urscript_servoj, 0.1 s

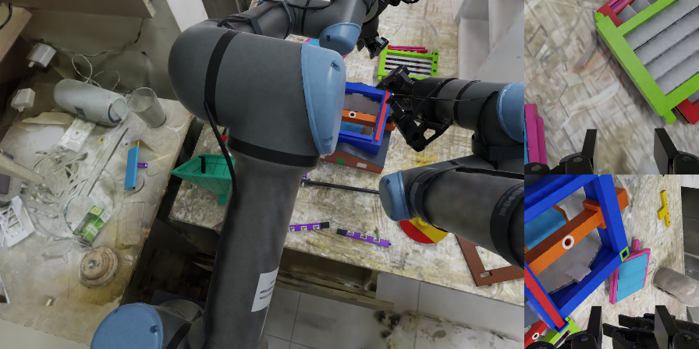R joints -66 -112 -130 18 105 -120, 572 -70 258, 53 53 -67, 27 64 72, 36. L joints -97 -146 -66 -44 81 26, 816 -20 114, 22 -19 -96, -58 -81 3, 40. Camera 91 7 885, 36 21 -91, 23 -96 -13
servoj([-1.1484, -1.9461, -2.2691, 0.3079, 1.8350, -2.0971]) # right
rq_move(149) # right
servoj([-1.6954, -2.5416, -1.1463, -0.7733, 1.4094, 0.4559]) # left
rq_move(140) # left

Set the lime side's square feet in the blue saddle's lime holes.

servoj([-1.1698, -1.9445, -2.2623, 0.3153, 1.8977, -2.0570]) # right
rq_move(151) # right
servoj([-1.7116, -2.5712, -1.1162, -0.7484, 1.4414, 0.3751]) # left
rq_move(139) # left
